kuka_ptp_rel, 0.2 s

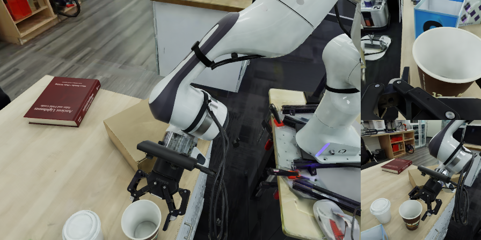R joints 31 23 0 -123 114 137 35, 518 431 72, 23 86 -46, 97 -26 0, 88. Camera 404 617 640, 12 -68 -73, -98 -17 0

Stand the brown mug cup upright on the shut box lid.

PTP_REL {A1 0.04, A2 0.08, A3 0.03, A4 0.13, A5 0.01, A6 0.07, A7 0.04}
GRIP(87.8)
